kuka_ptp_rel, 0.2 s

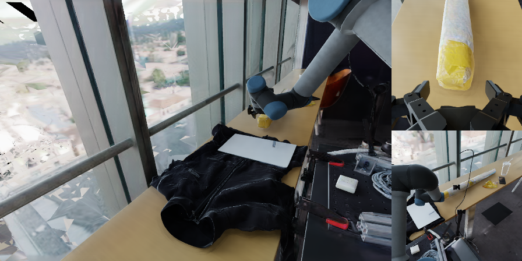R joints -213 -39 96 -174 -121 44, 616 -396 88, 5 -65 -76, -100 -8 0, 85. Camera 334 578 474, 55 -72 -41, -81 -57 -8

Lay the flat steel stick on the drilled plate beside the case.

PTP_REL {A1 -0.70, A2 -8.69, A3 6.09, A4 10.25, A5 8.80, A6 1.01}
GRIP(45.0)
